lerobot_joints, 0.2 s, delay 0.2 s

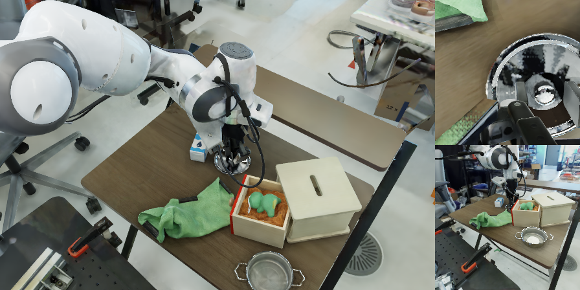R joints 26 58 -25 -82 29 135 12, 709 78 16, 0 0 -100, 35 94 0, 37. Camera 224 -341 805, 47 46 -76, 70 -72 0
{"j1.pos": 25.5, "j2.pos": 58.1, "j3.pos": -24.6, "j4.pos": -82.0, "j5.pos": 28.7, "j6.pos": 134.7, "j7.pos": 11.5, "grip.pos": 42}

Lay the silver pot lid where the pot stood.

{"j1.pos": 25.6, "j2.pos": 58.0, "j3.pos": -24.6, "j4.pos": -82.3, "j5.pos": 28.7, "j6.pos": 135.0, "j7.pos": 11.5, "grip.pos": 0}
